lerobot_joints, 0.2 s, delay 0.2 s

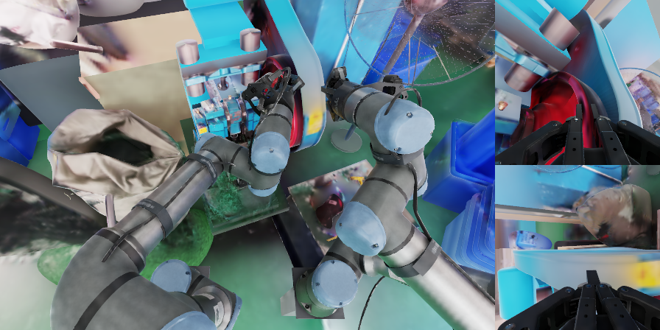R joints -40 -45 -116 -56 55 107, 412 -179 602, 86 13 -49, -47 -17 -87, 0. L joints -117 -80 -118 8 107 -49, 478 -76 578, 97 -17 -16, -1 -71 70, 13. Camera -112 23 1055, 54 0 -84, 1 -100 1
{"right_j1.pos": -40.4, "right_j2.pos": -44.8, "right_j3.pos": -115.8, "right_j4.pos": -56.2, "right_j5.pos": 55.0, "right_j6.pos": 106.8, "right_grip.pos": 0, "left_j1.pos": -117.4, "left_j2.pos": -79.6, "left_j3.pos": -118.1, "left_j4.pos": 8.3, "left_j5.pos": 106.9, "left_j6.pos": -49.1, "left_grip.pos": 14}

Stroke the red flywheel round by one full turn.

{"right_j1.pos": -40.4, "right_j2.pos": -44.8, "right_j3.pos": -115.8, "right_j4.pos": -56.2, "right_j5.pos": 55.0, "right_j6.pos": 106.8, "right_grip.pos": 0, "left_j1.pos": -121.6, "left_j2.pos": -83.7, "left_j3.pos": -123.0, "left_j4.pos": 25.3, "left_j5.pos": 111.8, "left_j6.pos": -41.5, "left_grip.pos": 14}
